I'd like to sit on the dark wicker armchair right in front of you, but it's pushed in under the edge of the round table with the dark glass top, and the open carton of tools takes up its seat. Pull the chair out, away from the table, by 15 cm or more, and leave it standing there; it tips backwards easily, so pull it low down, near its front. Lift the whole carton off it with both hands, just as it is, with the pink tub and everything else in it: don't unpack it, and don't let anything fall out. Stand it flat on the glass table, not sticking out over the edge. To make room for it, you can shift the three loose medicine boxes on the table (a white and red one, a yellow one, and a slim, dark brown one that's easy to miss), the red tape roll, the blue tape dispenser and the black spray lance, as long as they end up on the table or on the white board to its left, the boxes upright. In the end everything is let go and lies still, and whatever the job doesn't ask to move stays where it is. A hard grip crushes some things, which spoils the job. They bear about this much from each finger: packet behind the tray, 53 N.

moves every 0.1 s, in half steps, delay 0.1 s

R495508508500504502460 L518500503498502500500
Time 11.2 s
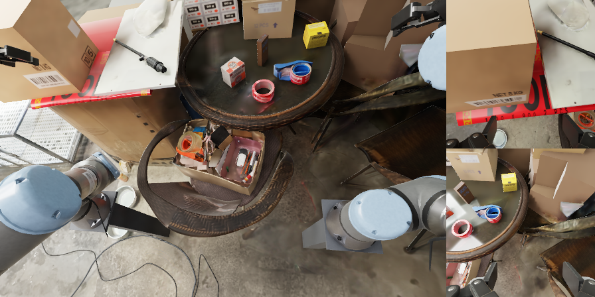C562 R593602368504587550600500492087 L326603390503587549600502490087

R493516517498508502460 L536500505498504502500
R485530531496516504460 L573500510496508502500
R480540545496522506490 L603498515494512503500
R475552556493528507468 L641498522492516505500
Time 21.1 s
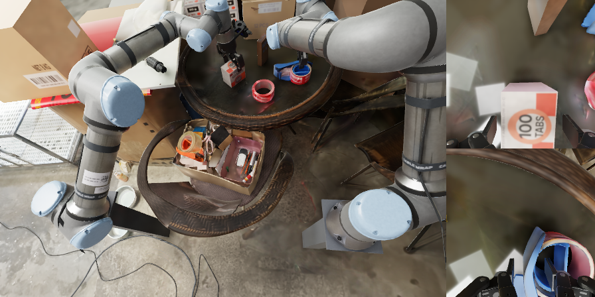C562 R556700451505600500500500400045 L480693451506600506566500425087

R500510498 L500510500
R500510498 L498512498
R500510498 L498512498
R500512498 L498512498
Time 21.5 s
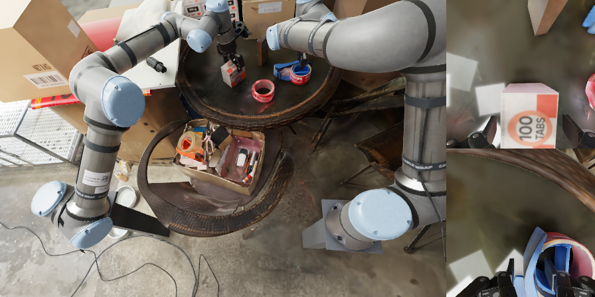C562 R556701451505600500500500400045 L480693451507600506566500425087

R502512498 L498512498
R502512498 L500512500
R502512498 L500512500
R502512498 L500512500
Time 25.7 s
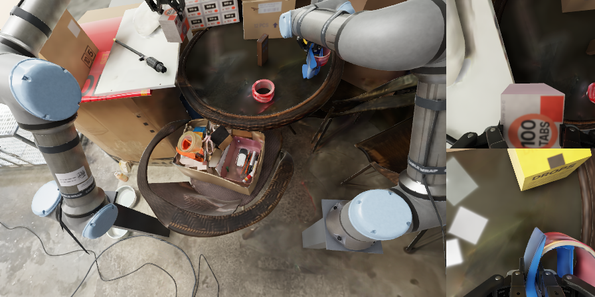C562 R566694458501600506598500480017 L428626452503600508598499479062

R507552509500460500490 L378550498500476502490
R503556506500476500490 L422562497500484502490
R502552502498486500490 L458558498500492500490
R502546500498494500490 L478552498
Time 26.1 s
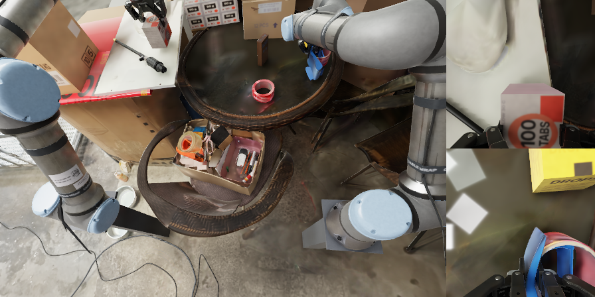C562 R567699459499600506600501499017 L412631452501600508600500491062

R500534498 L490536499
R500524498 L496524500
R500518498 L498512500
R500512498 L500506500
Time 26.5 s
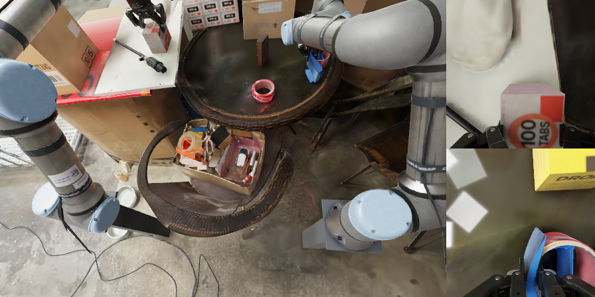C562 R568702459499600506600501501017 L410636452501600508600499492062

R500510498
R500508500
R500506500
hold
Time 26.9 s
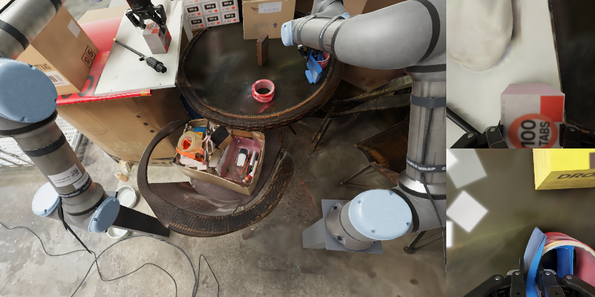C562 R568703459499600505600501501017 L410636452501600508600499492062

hold
hold
hold
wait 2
R500498500500500500527 L500500500500500500526
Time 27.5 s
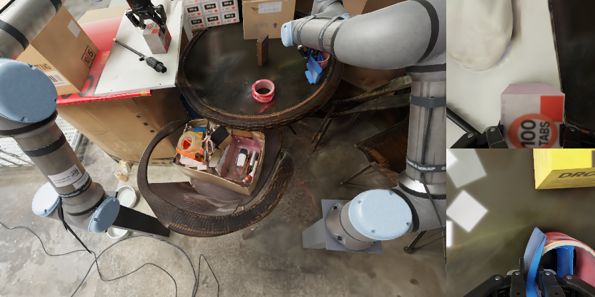C562 R568704459499600505600501501017 L410636452501600508600499492062

R500498500500500500527 L500500500500500500526
R500498500500500500527 L500500500500500500526
R500498500500500500527 L500500500500500500526
R500498500500500500523 L500500500500500500523
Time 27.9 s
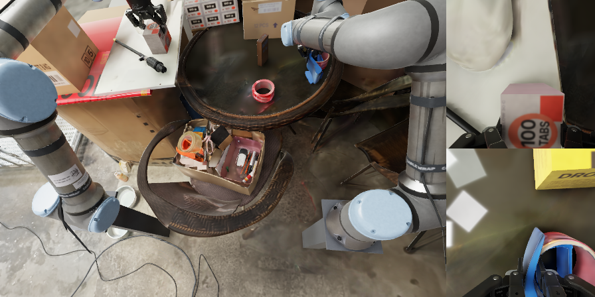C562 R568704459499600505600501501028 L410636452501600508600499492072

R500500498500500500509 L500500500500500500508
hold
R500500500
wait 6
R500500500
L500482500
L500464498
L505428492
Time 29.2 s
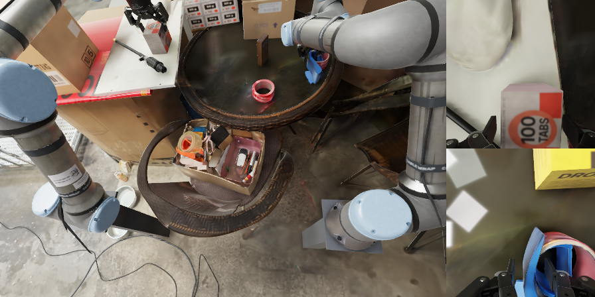C562 R568704459499600505600501501044 L410636452501600508600499492088

L509400489
L556406473504502500500
L600422458506506500500
L643450446510508499500
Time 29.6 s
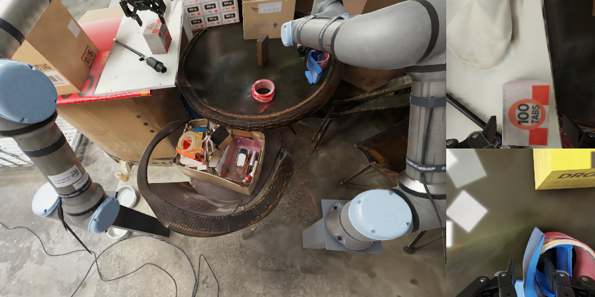C562 R568704459499600505600501501044 L412626450501600508600499492088

L672474438510510499500
R500482498 L686500435512510499500
R500464498 L692518434512512497500
R496428496 L690544436512512497500
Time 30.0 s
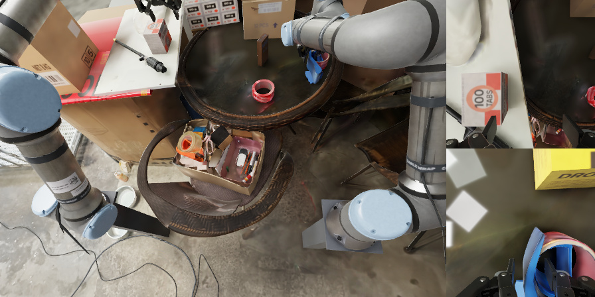C562 R568703459499600505600501501044 L431622443502599512599499488088

R492398497500502500500 L688566437512512497500
R455382510498516500500 L678592441512512497500
R418376523498530500500 L667614442512512499500
R381380536496544502500 L655634447512512499500
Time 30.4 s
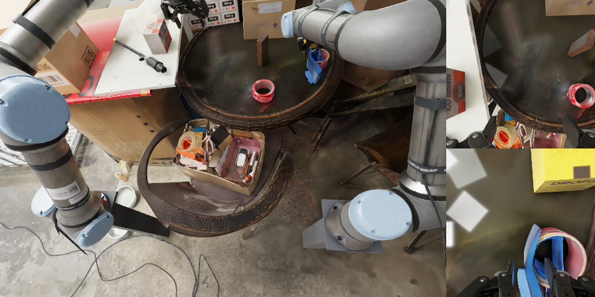C562 R566693459499600505600501499044 L453628436504598518598499483088

R354386546494554501500 L645646450512512499500
R337392551492558501500 L637658451512512499500
R329400552492562503500 L630664455512512497500
R325404554490562503500 L626670454512512497500
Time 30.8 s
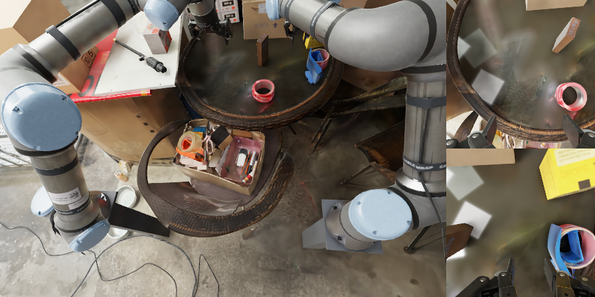C562 R550679464500600503598501479044 L471644430506597523597500478088

R323406553492564503500 L624672456512512497500
R331426550492560501500 L622674458510512499500
R342448547492556501500 L618674460510512499500
R379486534494542501500 L605668471508510499500
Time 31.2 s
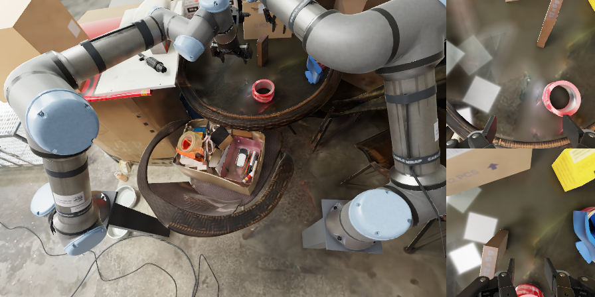C562 R530667471499600500589501454044 L486664425508596527596500473088

R414518523494530501500 L590662479508508499500
R447528512496518502500 L565640491506506499500
R469526505498510500500 L544618502
R484518503 L526584504
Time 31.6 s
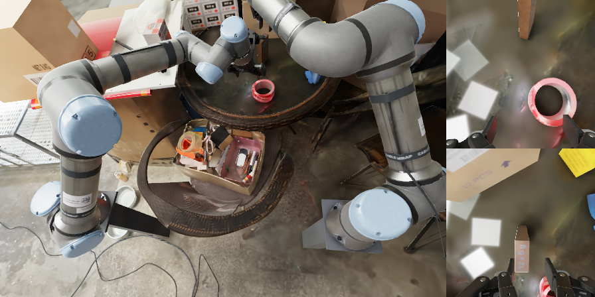C562 R518667474498600498581500442044 L498683423510595530595500469088

R492512501 L514554503
R494508501 L508532503
R498506502 L504518500
R498506502 L502508500
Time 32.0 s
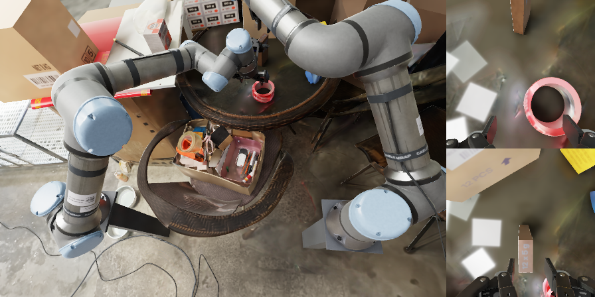C562 R516668475498600498580500440044 L500691423510595531595500469088

R498504500
hold
L498494500
L498494500
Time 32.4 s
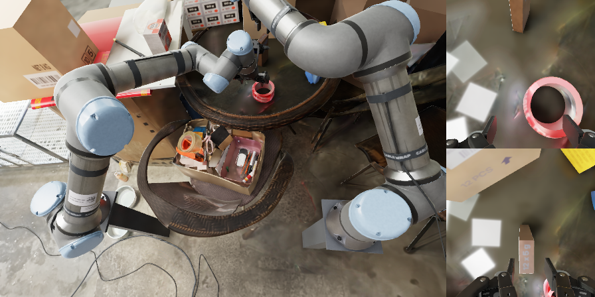C562 R516669475498600498580500440044 L500692423510595531595500468088

L498494500
L498494500
L498494500
hold
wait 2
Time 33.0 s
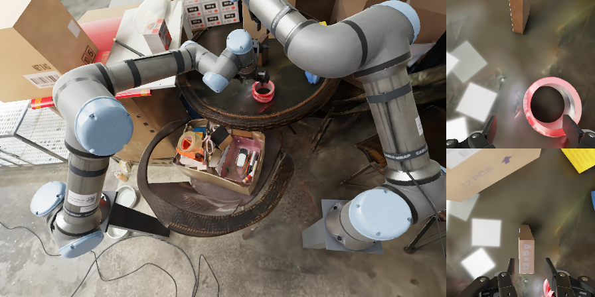C562 R516669475498600498580500440044 L500691423510595531595500468088

L500504500
L500504502
hold
hold
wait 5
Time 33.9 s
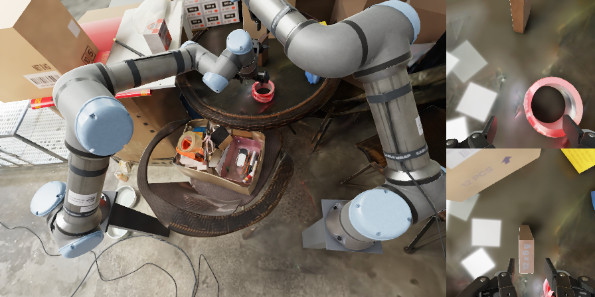C562 R516669475498600498580500440044 L500692423510595531595500469088

hold
R500514502500502500512 L502512504500500500465
R500528504498502502512 L503524506500500500465
R498548504498504502512 L505540512500500502465
R498566504498504502512 L507552517
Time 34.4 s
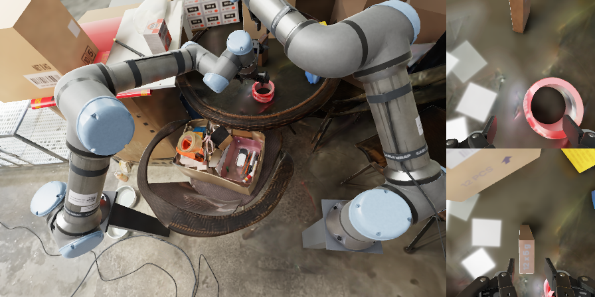C562 R516669475498600498580500440048 L501693424510595531595500469082

R498582502 L506560519500500502477
R498590500 L506564521500500500491
R498586498 L506562521
R500580498 L504560518
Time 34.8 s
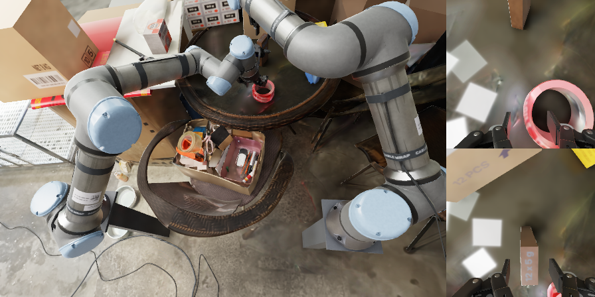C562 R516677475497600497579500439056 L501700426510595531595501468053

R500562498 L505544514
R500544498 L503530508
R500528500 L502516504
R500518500 L500508502
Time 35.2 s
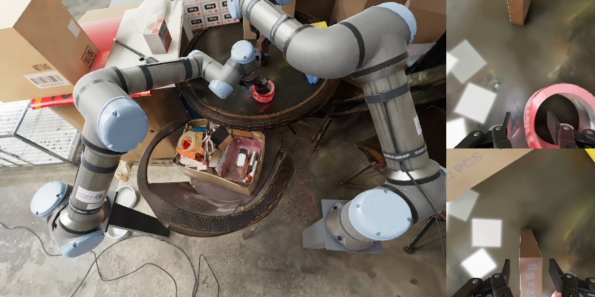C562 R516684475497600497579500439056 L502705428510595531595500468053

R500514500
R500512500
R500510498
R500506498
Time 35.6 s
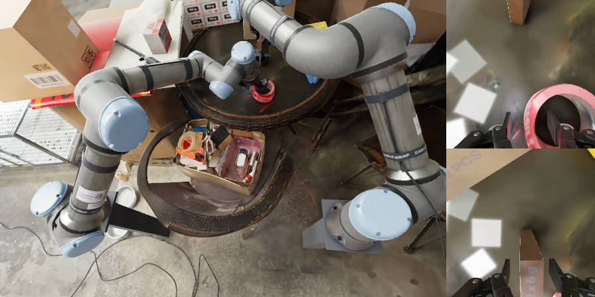C562 R516685475497600497579500439056 L502706428510595531595500468053

hold
hold
hold
hold
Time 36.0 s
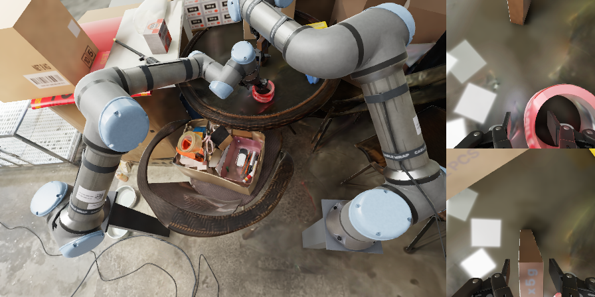C562 R516686475497600497579500439056 L502706428510595531595500468053

hold
R500498502500500500460 L500500500500500500460
R500498502500500500460 L500500500500500500460
R500498502500500500460 L500500500500500500460
hold
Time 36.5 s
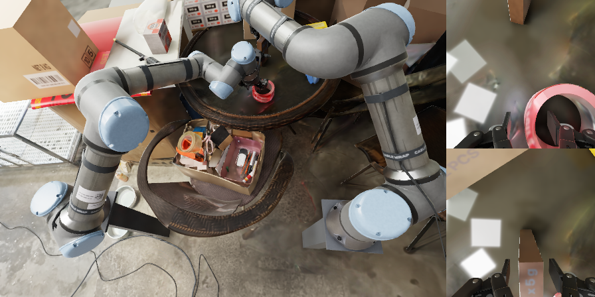C562 R516686475497600497579500439051 L502706428510595531595500468046

R500500500500500500460 L500498500500500500460
R500500500500500500467 L500498500500500500474
R500500500500500500480 L500498500500500500485
R500500500500500500480 L500498500500500500485
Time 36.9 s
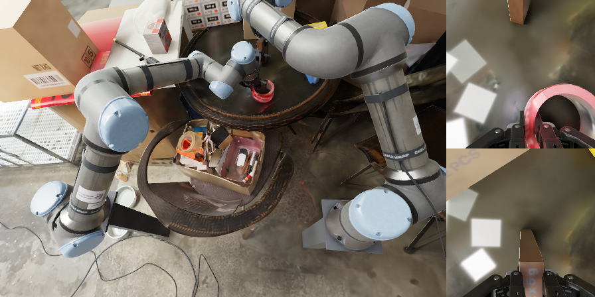C562 R516686475497600497579500439020 L502706428510595531595500468016

R500500500500500500480 L500498500500500500485
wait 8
R500482500 L500482500
R500462500 L500464500
R518428500500508500490 L488428499
R536396501500516500490 L474400500
R578374503502534500490 L442374497
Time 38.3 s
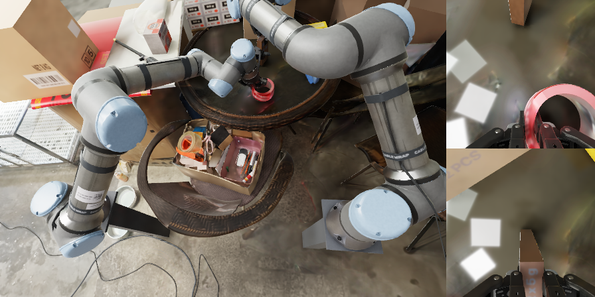C562 R516683475498600496579499438020 L502702428510595531595500468016

R616364504502550500490 L410360493500498500490
R652376505502564500490 L384354490498496502490
R676392505502574500490 L368350489498494502490
R696422504502578500490 L359350486498494502490
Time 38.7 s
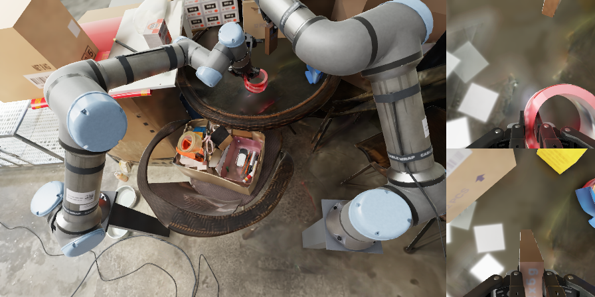C562 R528668475497600497566500425020 L493686427510595531595500469016

R706446505502580500490 L355350486500494500490
R712484504500580500490 L353350486
R712512504500582500490 L351350486500494500490
R706546505500580500490 L351350486
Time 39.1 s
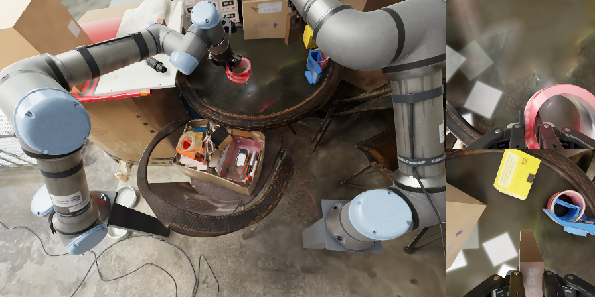C562 R552662476497600498538500408020 L476667426509595531596500471016

R698574505502580500490 L351350486500494500490
R666594504502570500490 L347356485500494500490
R638608504502558500490 L343360485500494500490
R594602502500540500490 L335372484500494500490
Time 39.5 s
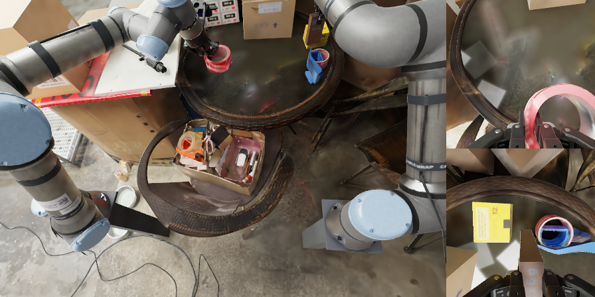C562 R575670477496600500507500400020 L458648425508595531596500474016

R560598501500526500490 L327382484498494500490
R532578499500514500490 L315402483498494500490
R516560499500506500490 L307420482498494500490
R508540499 L299444479500494502490
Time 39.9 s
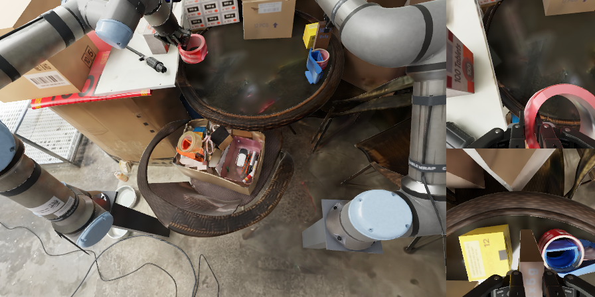C562 R584681477496600500494500400020 L437633423508595531597500476016

R504524498 L295464479500494502490
R504514500 L293486479500494502490
R502508500 L291504479500494500490
R502504500 L291518481500494500490
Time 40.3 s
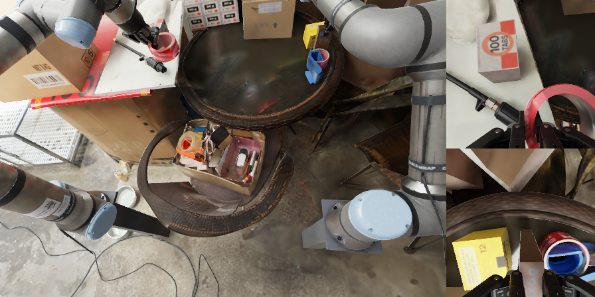C562 R585685477496600500493500400020 L412628421506595532598500479016

L291526481500494500490
L291530481500494500490
L293532481500494500490
L321548483
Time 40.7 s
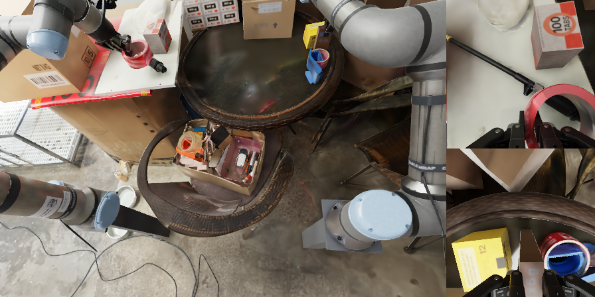C562 R585685477496600500493500400020 L387630419506595532598500481016

L349564485
L397570489
L436572493
L466564495
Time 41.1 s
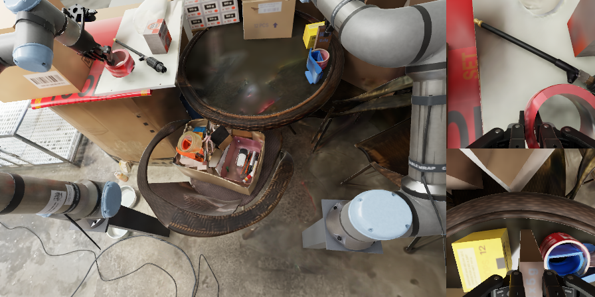C562 R585685477496600500493500400020 L368636417505595532598500483016

L484554497
L492538497
L496526498
L498516500
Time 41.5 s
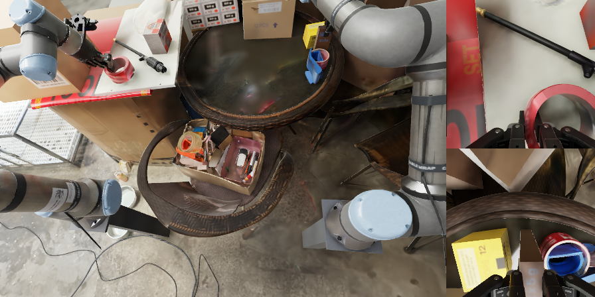C562 R585685477496600500493500400020 L365642417505594532599501483016

L500510500
L500508500
L500506500
hold
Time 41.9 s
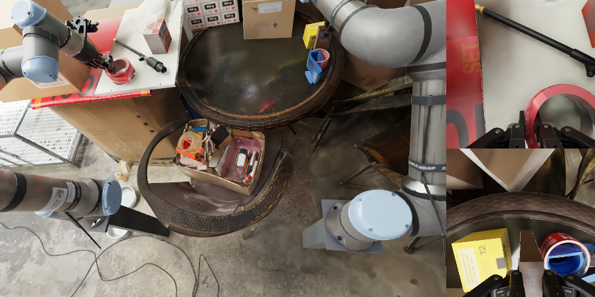C562 R585685477496600500493500400020 L365643417505595532599500483016

hold
hold
hold
hold
R500500500500500500540 L500498500500498500540
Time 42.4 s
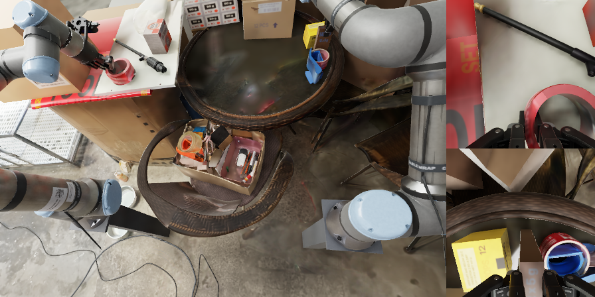C562 R585685477496600500493500400020 L365644417505595532599500483016

R500500500500500500540 L500498500500498500540
R500500500500500500540 L500498500500498500540
R500500500500500500540 L500498500500500500540
R502480500500500500540 L500484496500500500540
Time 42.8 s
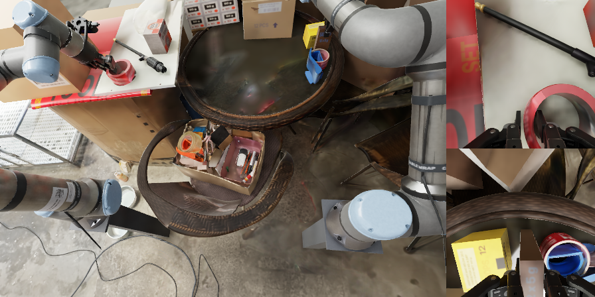C562 R585685477496600500493500400032 L365644417505595532599500483032

R502462500500500500540 L499470490500500500540
R500424496500500500534 L500448478500500502536
R501390492500500500527 L503430468500500502532
R476396450500488498524 L513428445497500508525
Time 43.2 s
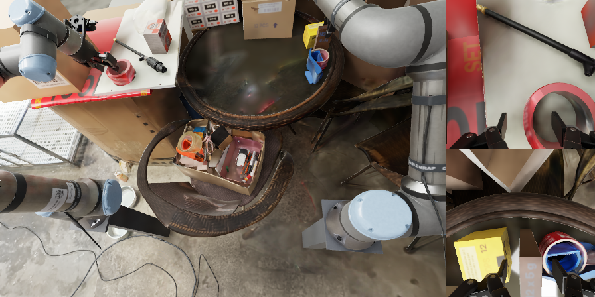C562 R585682477496600500493500400069 L365641416505595532599500484069

R454412406500476498513 L524434426497500514512
R429442366498464496500 L544456401494500522500
R411468338498456496500 L558476380494500528500
R402484323499452494500 L569494367491500533500
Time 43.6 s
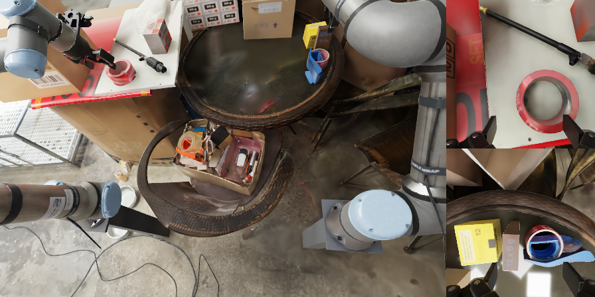C562 R580671468497600499501499400087 L367633408500595530599505484088

R399494315499450494500 L576506358491500535500
R397498311497448494500 L578520354489500539500
R398500309497448494500 L581526352491500541500
R398502309497448494500 L578542356488502543500
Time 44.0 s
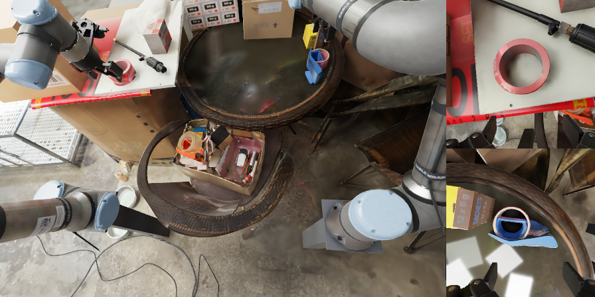C562 R568670446500600498521498402087 L377633391486595526597518484088

R400504309496448496500 L574556360488502545500
R402512309496448496500 L565578371488502547500
R404520309496448496500 L558596382488500549500
R408534310497446494500 L547616400488500551500
